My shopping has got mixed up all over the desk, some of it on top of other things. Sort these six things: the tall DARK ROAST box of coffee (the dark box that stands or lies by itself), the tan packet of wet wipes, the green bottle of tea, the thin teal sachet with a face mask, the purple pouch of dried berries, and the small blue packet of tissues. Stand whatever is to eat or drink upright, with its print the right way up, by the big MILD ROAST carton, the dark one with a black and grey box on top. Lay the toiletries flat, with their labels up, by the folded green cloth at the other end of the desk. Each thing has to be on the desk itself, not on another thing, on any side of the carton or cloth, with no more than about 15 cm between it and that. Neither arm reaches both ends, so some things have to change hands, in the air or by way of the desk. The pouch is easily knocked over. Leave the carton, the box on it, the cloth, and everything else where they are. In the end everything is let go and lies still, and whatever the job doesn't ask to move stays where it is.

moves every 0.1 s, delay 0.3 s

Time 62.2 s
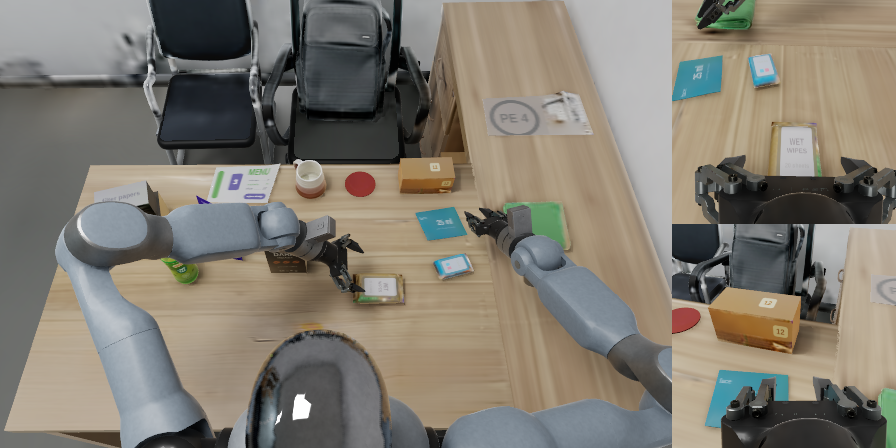C560 R590777419480562576597499526040e632697281 L515771372564577499499500400102e405660333

L441474524500498503500
L436483527501498503500
L433494526501498504500
L434497527501499504500
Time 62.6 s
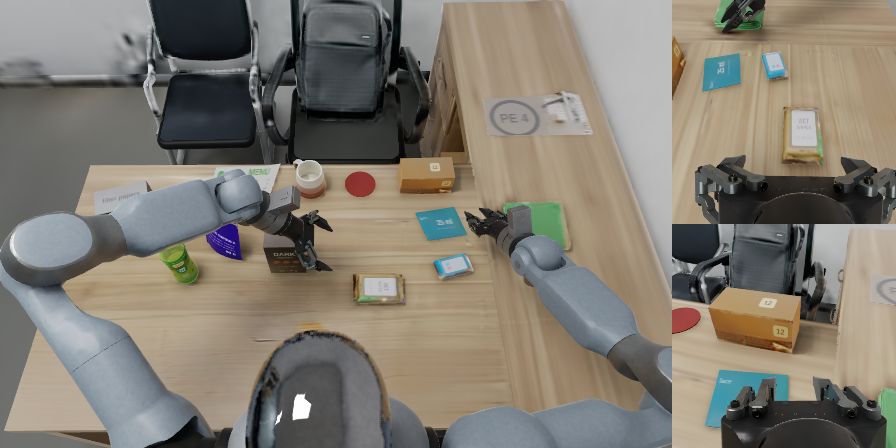C560 R590777419480562576597499526040e632697281 L495754378561580499499499400102e393652322

L443502523500499503500
L450505521500498502500e488512495
L466506513e491511497
L479504509500499501500
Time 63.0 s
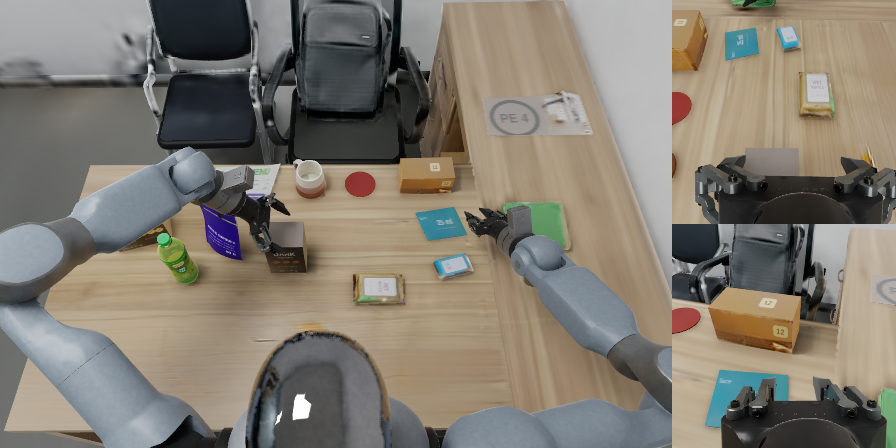C560 R590777419480562576597499526040e632697281 L469751387557582500499500400102e387651316

L491501504
L496501501
L499501499
L499501499
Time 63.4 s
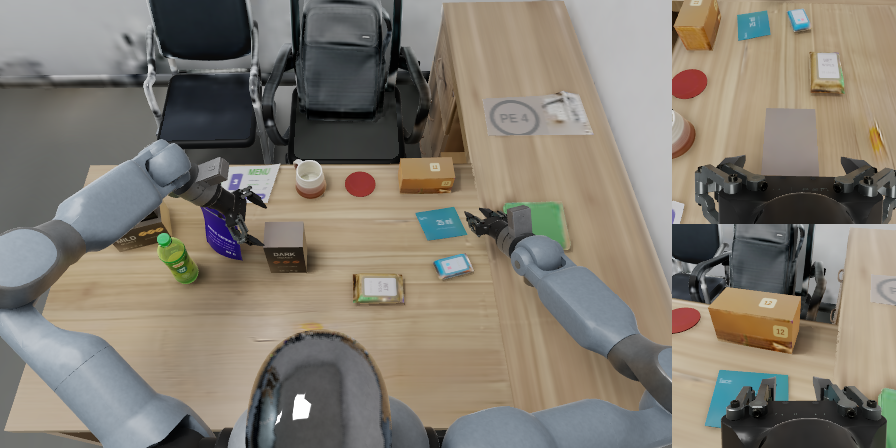C560 R590777419480562576597499526040e632697281 L457752392555583500501500400102e384654315

L499501499
L499501499
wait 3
L503507500
L507513500
L515525500
L521533500
L521533498
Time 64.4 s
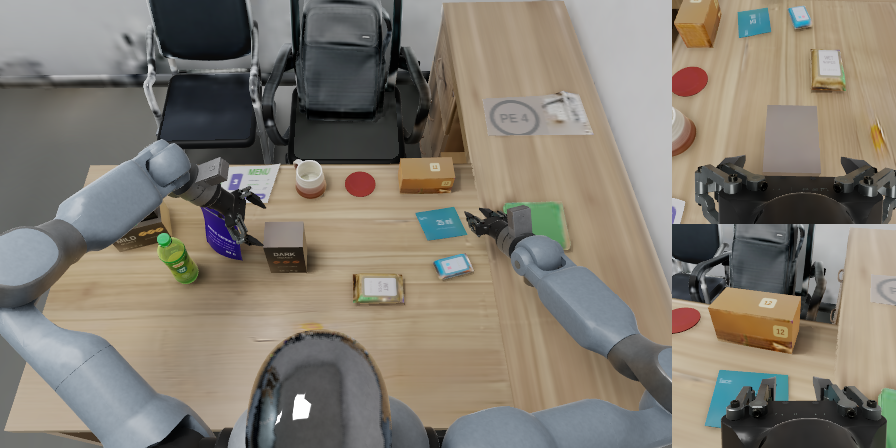C560 R590777419480562576597499526040e632697281 L457754393555584500501500400102e385655316

L518528498
L513518500
L508512500
L504504502
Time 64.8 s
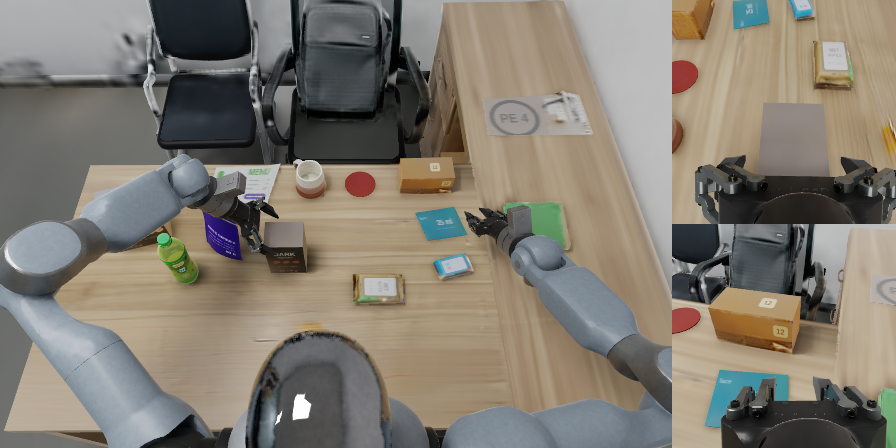C560 R590777419480562576597499526040e632697281 L464767393554584500500500400102e388659321

L502500501
L501499502
L501499502
L501499502
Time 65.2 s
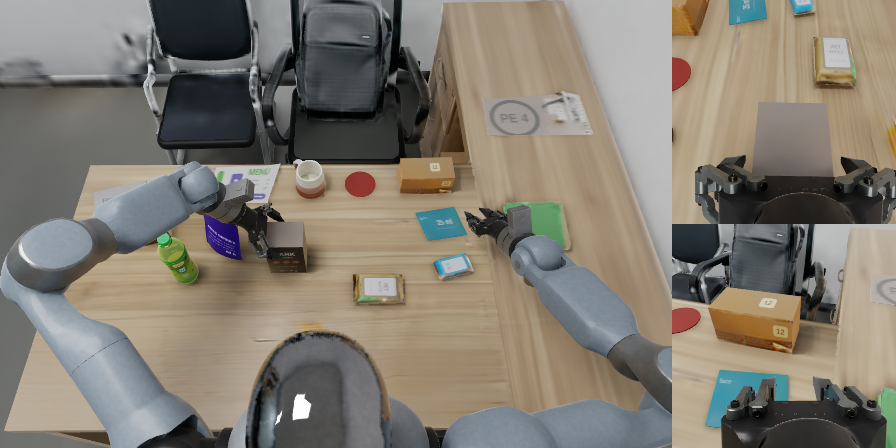C560 R590777419480562576597499526040e632697281 L467771392554584500500499400102e390661323

L501499501
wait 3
L500500500500500500460
L500500500500500500460
L500500500500500500460
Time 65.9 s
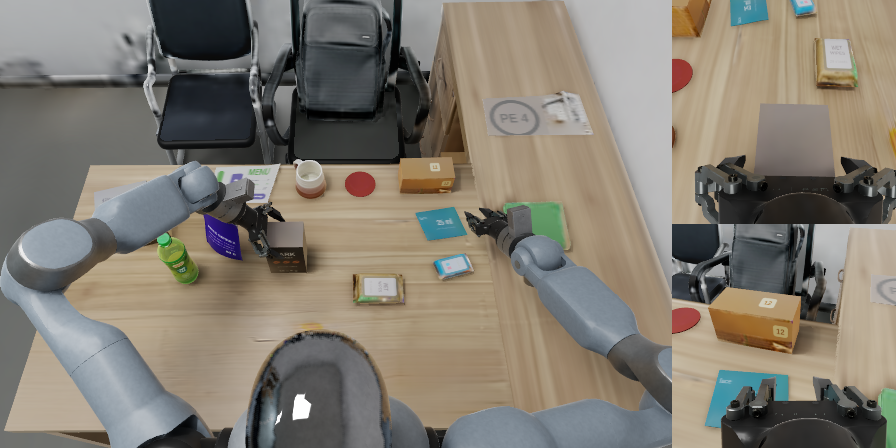C560 R590777419480562576597499526040e632697281 L467771392555584500500500400102e390661323

L500500500500500500460
L500500500500500500460
L500500500500500500460
L500500500500500500460
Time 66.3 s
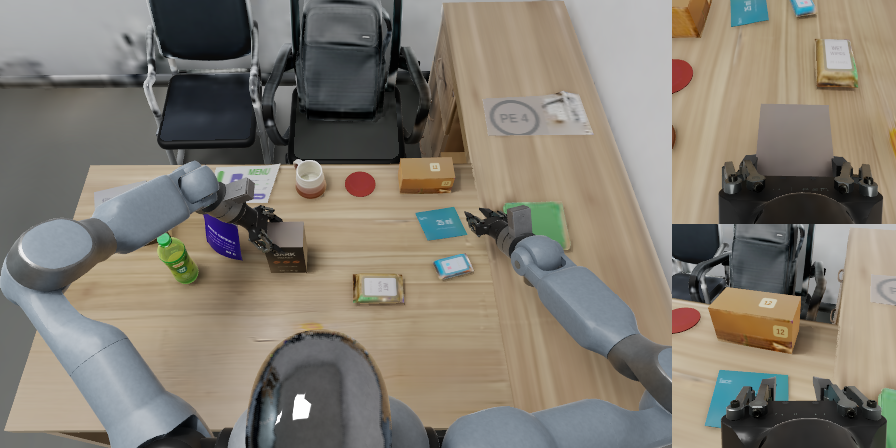C560 R590777419480562576597499526040e632697281 L467771393555584500500500400068e390661323

L500500500500500500460
hold
hold
hold
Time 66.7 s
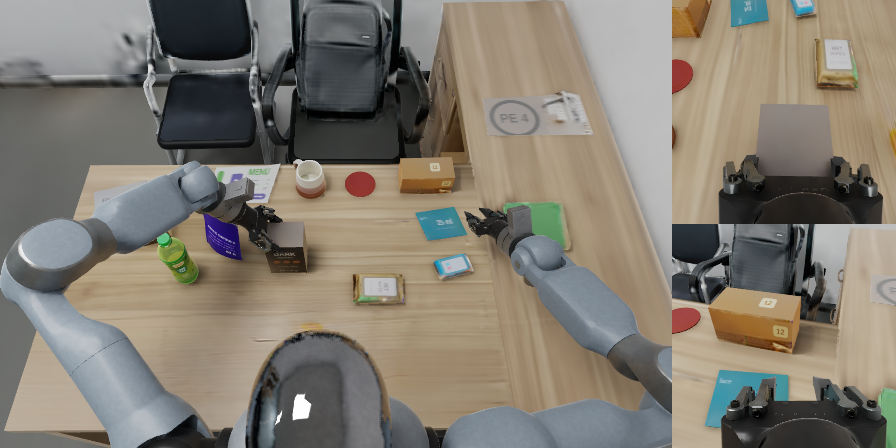C560 R590777419480562576597499526040e632697281 L467771393555584500500500400067e389661323

hold
L500494500
L500487500
L499469499
L499455499
L488453486501497500490
L477459470501495500490
L467478455500494500490
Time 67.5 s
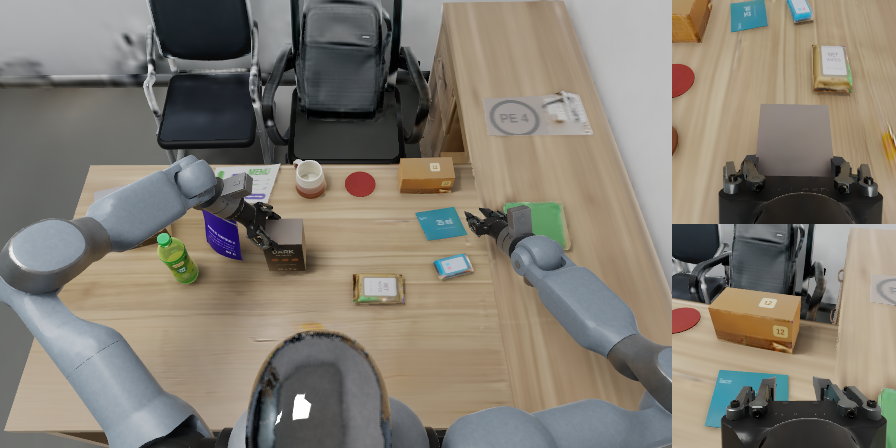C560 R590777419480562576597499526040e632697281 L466763392554584500500499400067e387658319

L466491448500494499490e453511436
L463497445499492499490e453524430
L465495447500492499490
L462494452500492499490
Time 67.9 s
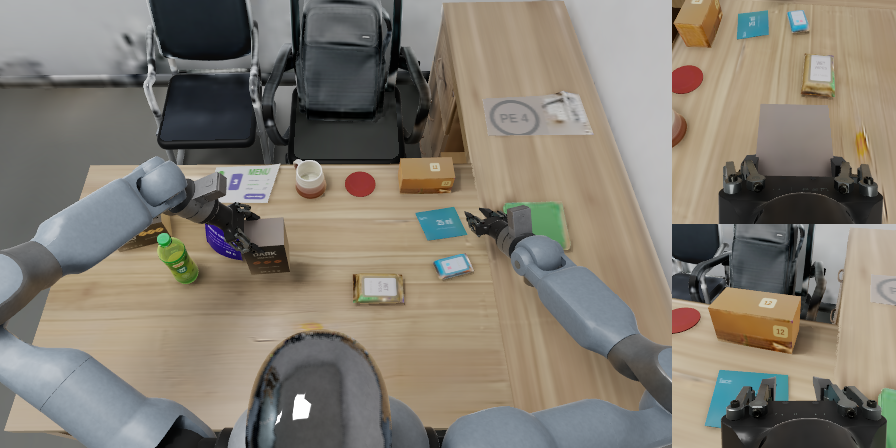C560 R590777419480562576597499526040e632697281 L455750380554584505509501400067e375653301

L459495456500491499490
L454495465501490499490
L453494472501489498490
L449494484502487497490
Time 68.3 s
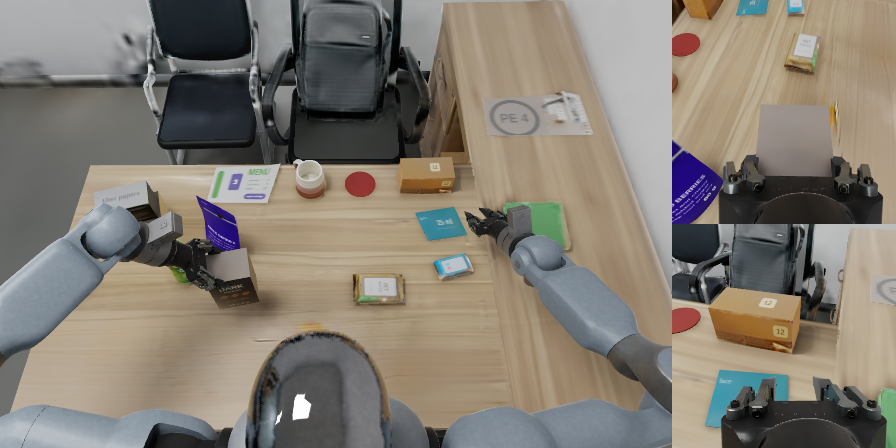C560 R590777419480562576597499526040e632697281 L436749359552585512522500403067e360671271

L443496489502487498490e512531461
L438501497500486499490e505500469
L435505503499486500490
L437508514499487500490
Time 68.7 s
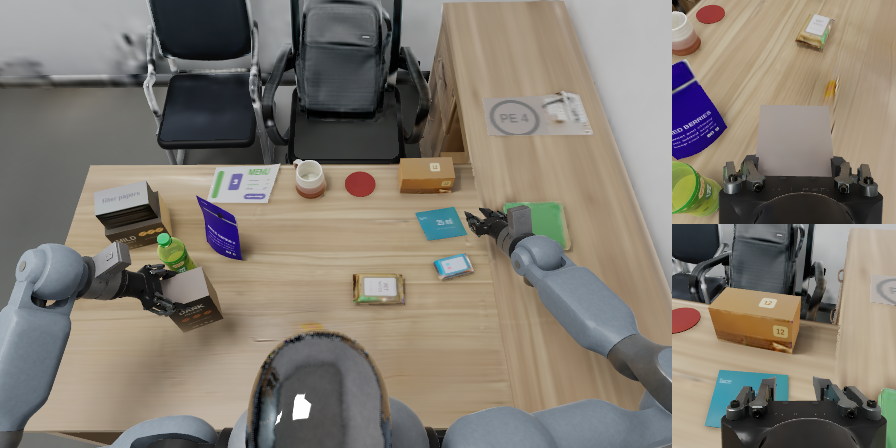C560 R590777419480562576597499526040e632697281 L415749348550584521538501407067e360709248

L440509523500487500490
L444510534500488500490e490469514
L448511539500489499490e488459522
L450516537498489501490
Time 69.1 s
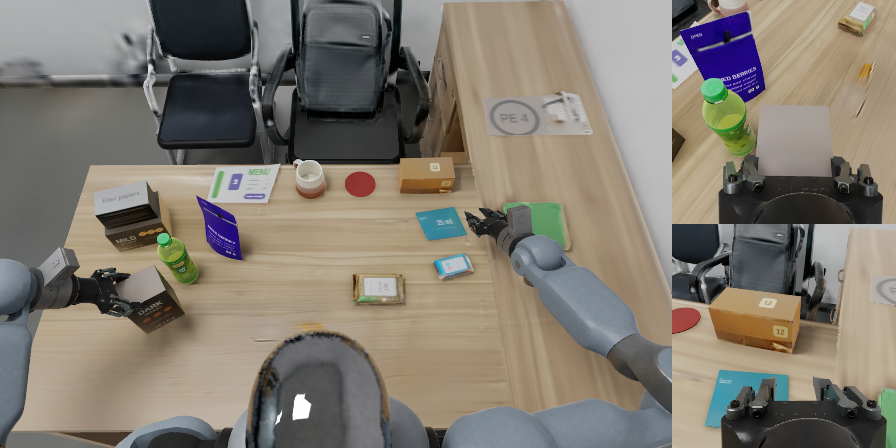C560 R590777419480562576597499526040e632697281 L390751351546584530554500416067e361708241

L453518535498490500490
L466525525499493500490
L473532516499494501490
L487533504498497501490
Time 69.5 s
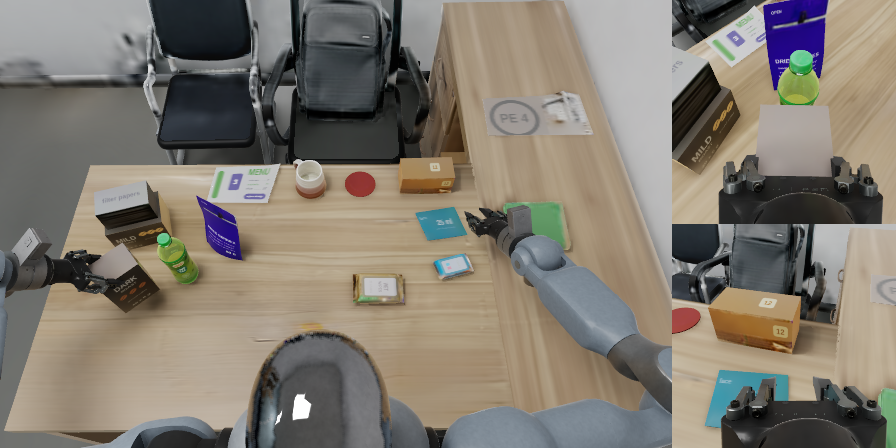C560 R590777419480562576597499526040e632697281 L371755367542583537566500425067e357695250

L493526501
L498518500
L498512499
L499504500
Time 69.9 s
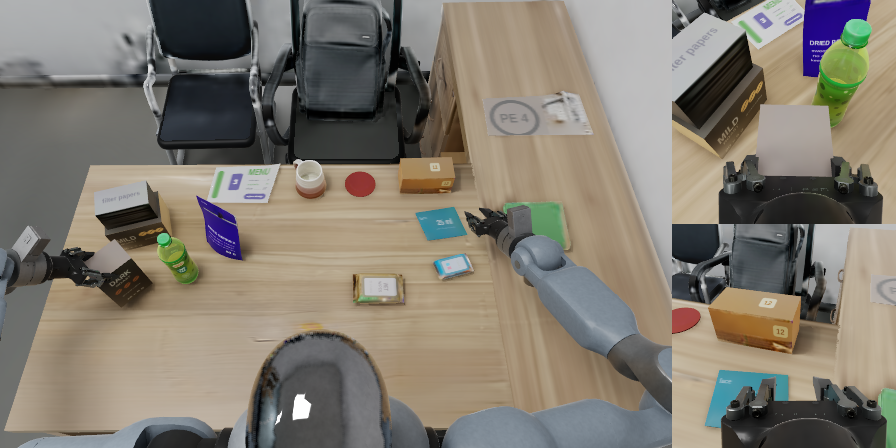C560 R590777419480562576597499526040e632697281 L362767373539584539570500429067e356687257

hold
hold
hold
R495501496500497500540 L500500500500500500537
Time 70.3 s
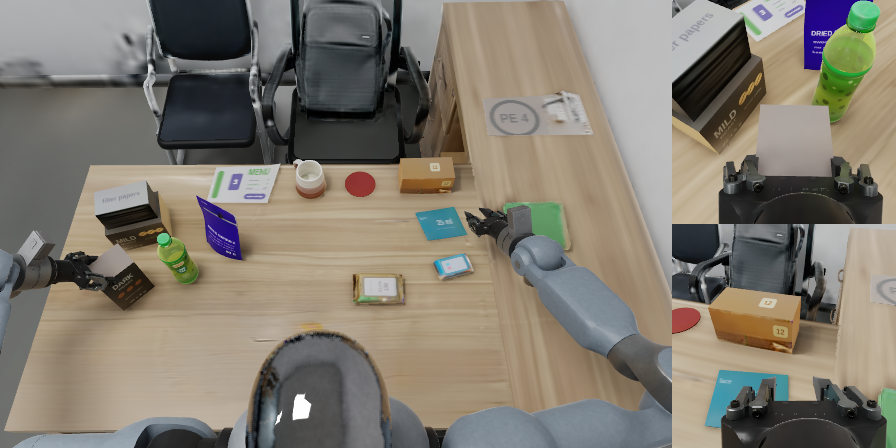C560 R590777419480562576597499526040e632697281 L362771373538584538571500429067e356686259

R491501491499493500540 L500500500500500500537
R480503481499486500540 L500500500500500500532
R471503474499480499534 L500500500500500500514
R463504466499475499522 L498495498
R458502462499472500511 L496491496
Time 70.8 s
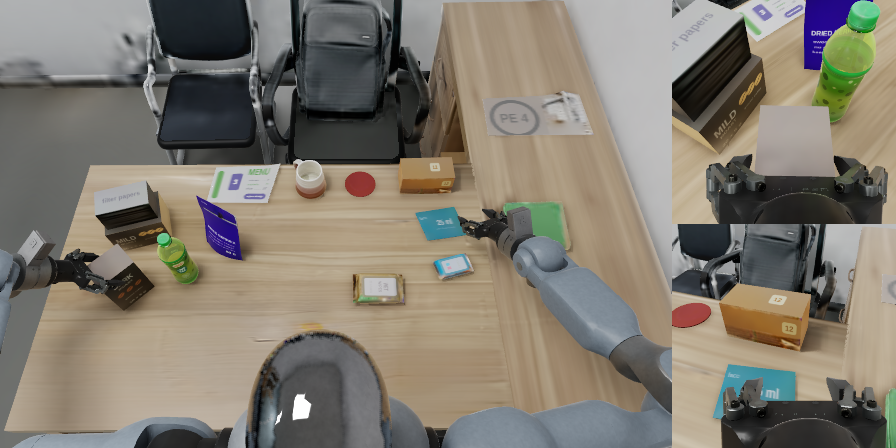C560 R587777416474562574594499534075e632697280 L362771373538584538570500429095e356686259

R458504460498471499500 L491478493
R459504462499471499500 L488468489
R458503463499471499500 L487462489
R457504462499470499500e495512512 L487462489
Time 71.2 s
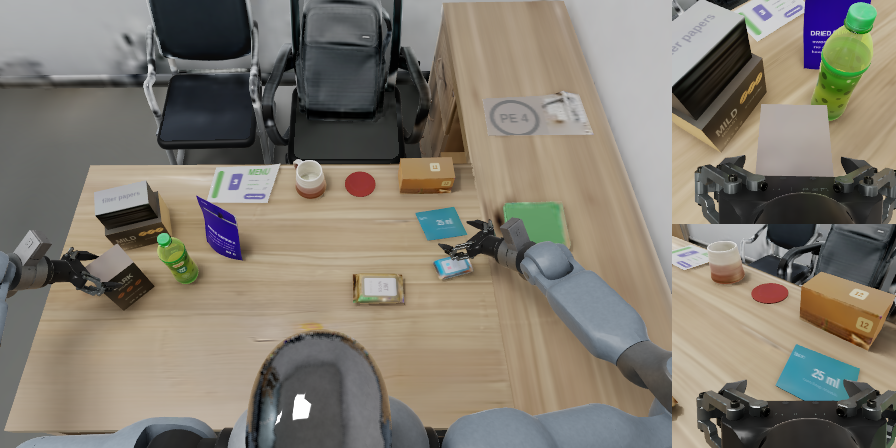C560 R571779401449564558575499566103e633695278 L361768371538584537570500429103e356688257

R457503463500470499500e494515515 L491472492
R458505463499471499500 L494482496
R464503467499475499500 L497494497
R469501474500479500500 L498498499
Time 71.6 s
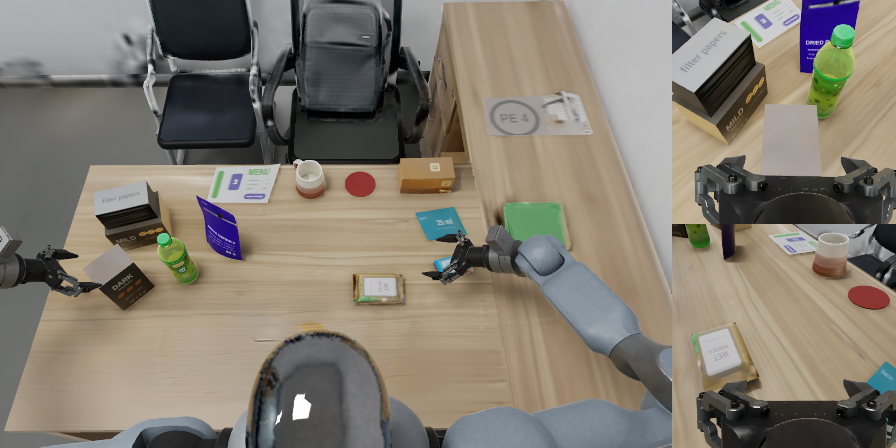C560 R554780384431566530539499592103e632697282 L356754366538584538570500429103e357693252

R480501482500486500500
R486501489500492500500
R494500496500496500500
R496500498
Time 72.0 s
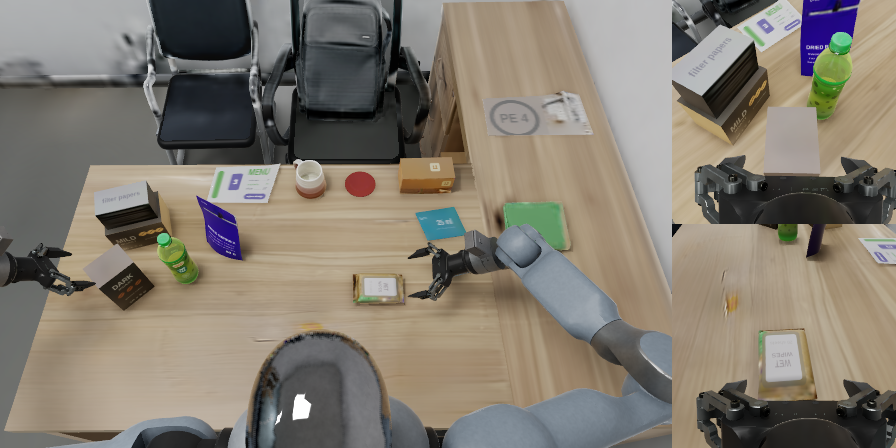C560 R539782371426567503504499600103e629701289 L354751366538584538570500429103e357694252

hold
hold
hold
hold
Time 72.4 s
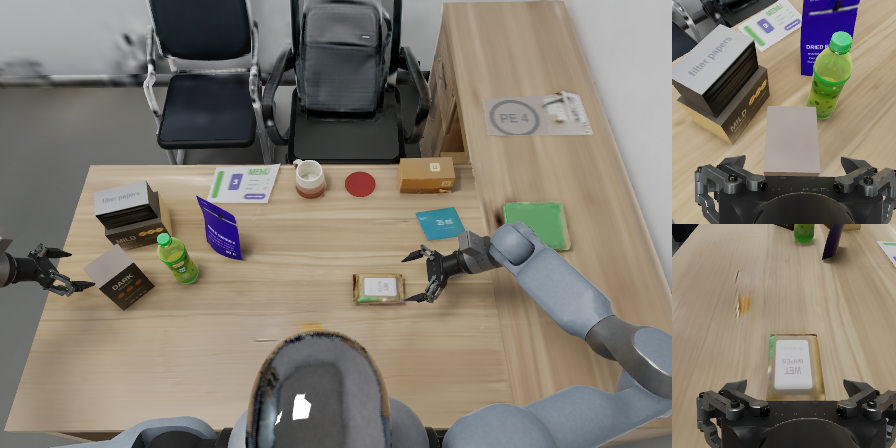C560 R538782370426567501501499600103e628702291 L354751365538584538570500429103e357694252

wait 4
R495505500
R491510500
R482521499
R476530499
R475529497
R480525498
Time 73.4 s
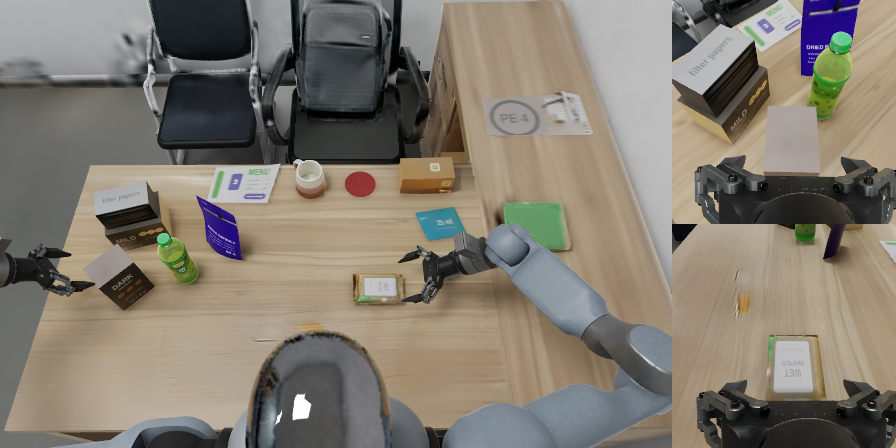C560 R535785370426567501500499600103e627703293 L354751365538584538570500429103e357694252

R488517500
R492511499500499500500
R497505501
R499502500
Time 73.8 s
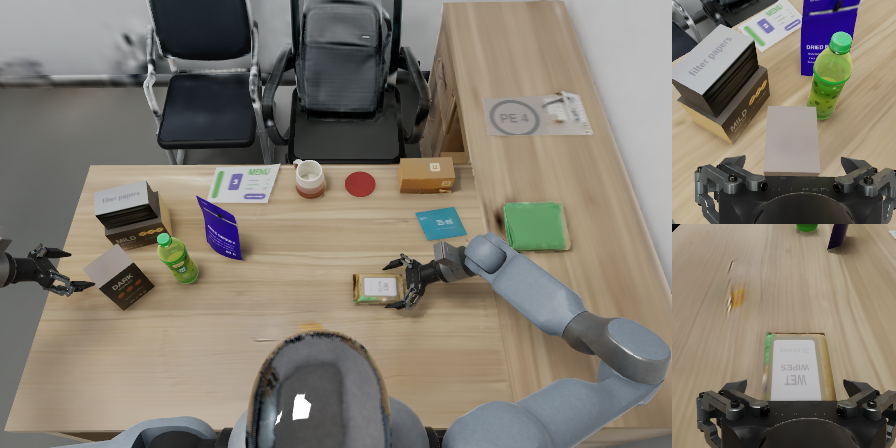C560 R526795369426567500500499600103e623708297 L354751365538584538570500429103e357694252

hold
hold
R501501500500501500460
R501501500500501500460
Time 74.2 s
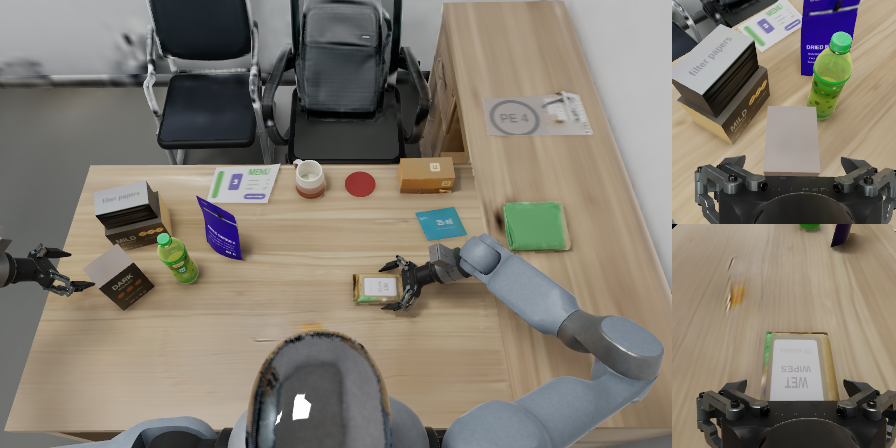C560 R525797370426567500499499600103e622710299 L354751365538584538570500429103e357694252

R500500499500500500460
R500500499500500500460
R500501500500500499460
R500501500500500499460
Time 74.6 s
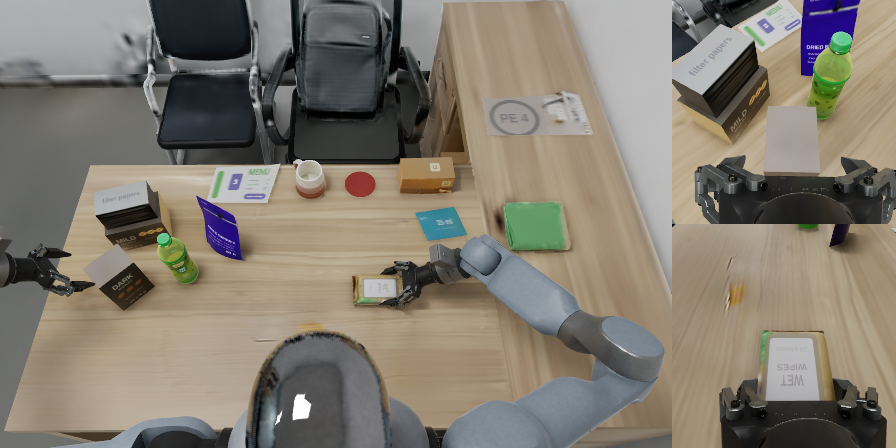C560 R525797370426567500500499600074e622710298 L354751365538584538570500429103e357694252

R500501499500500500460
R500501499500500500460
R500501499499500500460
hold
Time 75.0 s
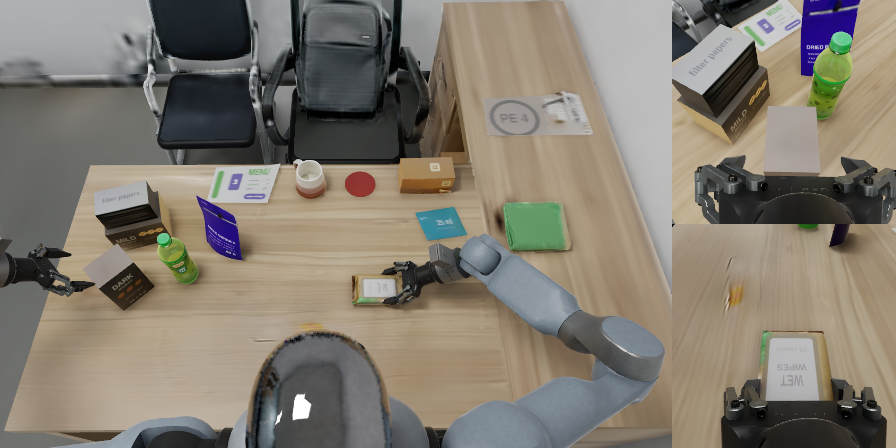C560 R525797370426567501500499600069e622710298 L354751365538584538570500429103e357694252

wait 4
R501494499
R501487499
R505469501
R507453504502502501490
R530456505502506501490
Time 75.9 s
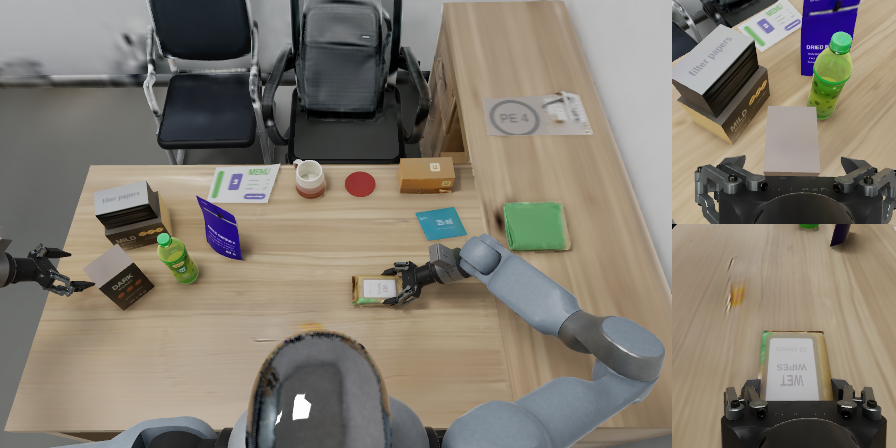C560 R525796369426568500500500600069e623709298 L354751365538584538570500429103e357694252

R549467500501508501490
R563480501501510500490e517484458
R562485501502511500490e514487460
R564492500501511500490
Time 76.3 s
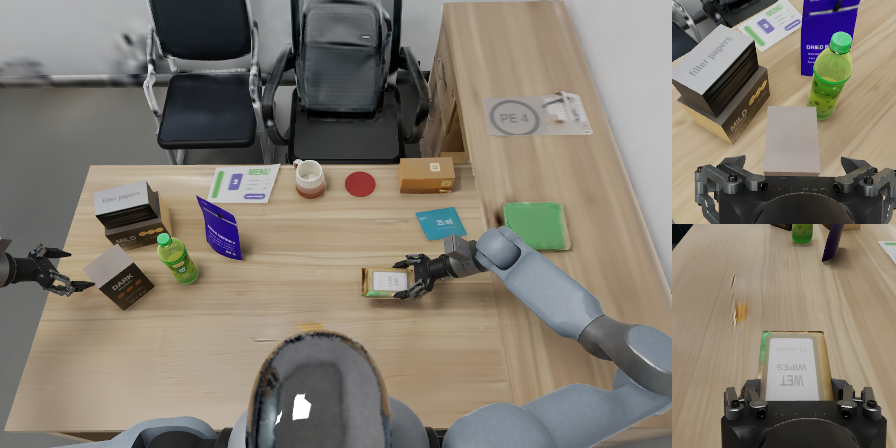C560 R534783369426568503505500600069e628702290 L354751365538584538570500429103e357694252

R566494500500511500490
R566496502501512500490
R567498501501512500490
R568502501501511500490
